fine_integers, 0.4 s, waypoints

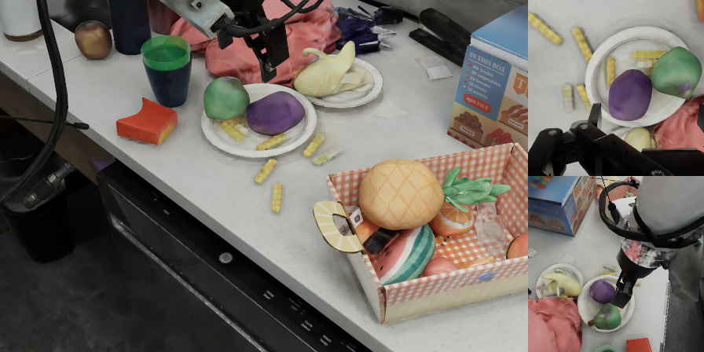R 770 133 148, 21 5 -98, 25 96 10, 86. Camera 154 -315 632, 61 42 -67, 56 -83 0
76984,13292,14844,3843,29086,1106,8607

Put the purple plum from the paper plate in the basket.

80067,10973,15293,5182,29012,984,8654
